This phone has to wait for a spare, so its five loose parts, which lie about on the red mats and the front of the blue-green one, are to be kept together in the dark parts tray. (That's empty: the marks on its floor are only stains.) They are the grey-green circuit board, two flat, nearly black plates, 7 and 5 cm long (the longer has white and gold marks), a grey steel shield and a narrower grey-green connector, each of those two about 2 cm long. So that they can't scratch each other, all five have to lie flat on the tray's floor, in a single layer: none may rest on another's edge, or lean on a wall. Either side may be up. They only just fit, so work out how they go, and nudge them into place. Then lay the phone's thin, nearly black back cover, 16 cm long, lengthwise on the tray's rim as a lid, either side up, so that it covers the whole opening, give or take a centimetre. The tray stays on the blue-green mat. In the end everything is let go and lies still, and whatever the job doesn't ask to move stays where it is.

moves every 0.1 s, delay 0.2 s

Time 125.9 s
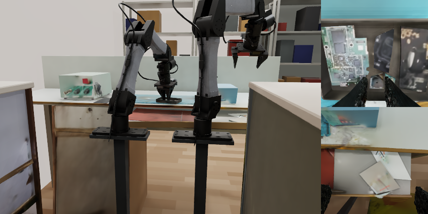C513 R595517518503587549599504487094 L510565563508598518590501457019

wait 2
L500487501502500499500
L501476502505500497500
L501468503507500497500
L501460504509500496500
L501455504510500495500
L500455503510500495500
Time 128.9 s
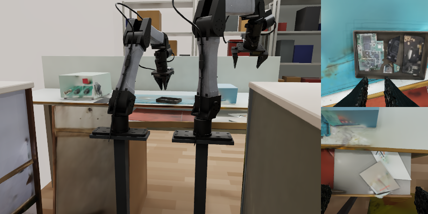C513 R595517518503587549599504487094 L499547568507597522593501462025

L454486498505499498513
L453491498504498499507
L468490501505499499500
L468488502507499498512
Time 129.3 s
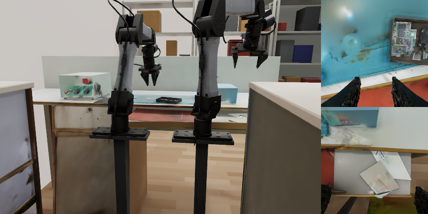C513 R595517518503587549599504487094 L486545567507597521594501466038

L466486503508499498512
L458486504509498498507
L466485506509498499500
L467486506509499499513
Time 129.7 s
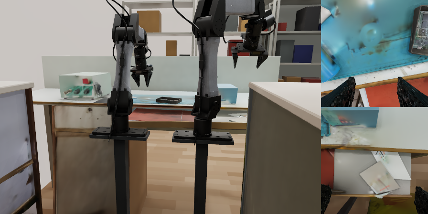C513 R595517518503587549599504487094 L473546567506597522595501470050

L466487505509500499512
L459487505509499498506
L465486504509498499500
L466486505509498499513
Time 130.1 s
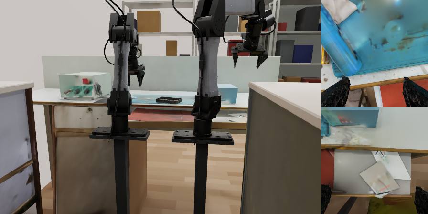C513 R595517518503587549599504487094 L462546568506597524596501473062

L467486505509499499513
L460486505510499499506
L466487505509499500500
L465487506509499500513
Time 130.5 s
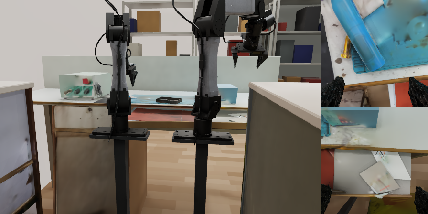C513 R595517518503587549599504487094 L453546568506596526597500476074

L465488507509499500513
L459489509510499500507
L465489509509498501500
L467500511508499501505
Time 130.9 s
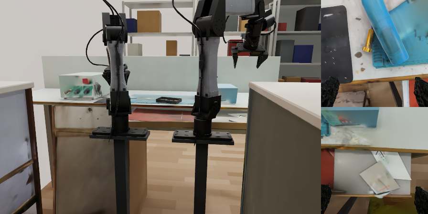C513 R595517518503587549599504487094 L440545568505595530598501480087

L471513512507500501505
L469520512507500500500
L472518509506499500500
L478519506505499500500
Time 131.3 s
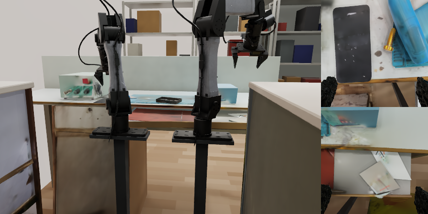C513 R595517518503587549599504487094 L432548569504594533598502482091

L485519507505500500500
L488520506505501500500
L487519506504500500500
L487516505504500500500
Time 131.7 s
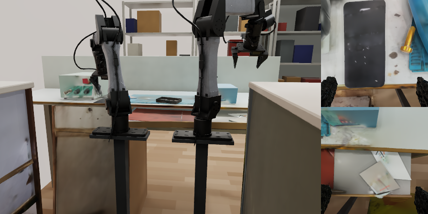C513 R595517518503587549599504487094 L429552570504594534598502483091

L488513505505500500500
L489512504504500500500
L490512504504500500500
L490511504504500500500
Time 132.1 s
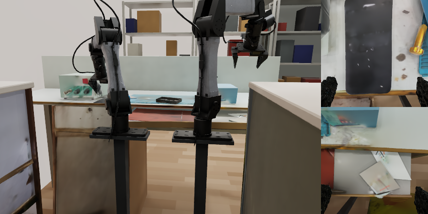C513 R595517518503587549599504487094 L426556570504594535599502483091

L490512503503499500500
L491509502503499500500
L492507502503500500500
L493505501
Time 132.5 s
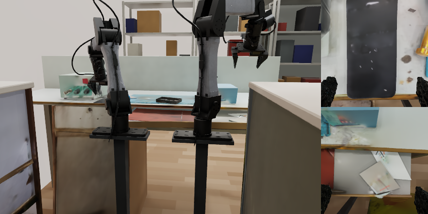C513 R595517518503587549599504487094 L425558571504593536599502483091

L494505501
L494505501
L495505501
L495503501
